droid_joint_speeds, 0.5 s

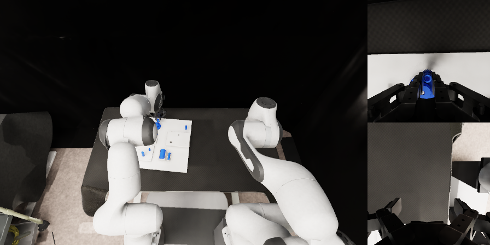R joints -1 -41 0 -154 0 111 45, 320 -251 308, -3 1 -100, -100 1 3, 85. L joints 2 42 -5 -94 5 135 -45, 684 215 55, -1 -1 -100, -10 -100 1, 14. Camera -154 41 1202, 57 0 -82, 0 -100 0

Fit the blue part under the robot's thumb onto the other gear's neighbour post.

[0.00, 0.00, 0.00, 0.00, 0.00, 0.00, 0.00, 0.00, 0.00, 0.01, 0.00, -0.02, 0.00, 0.02, 0.00, 1.00]
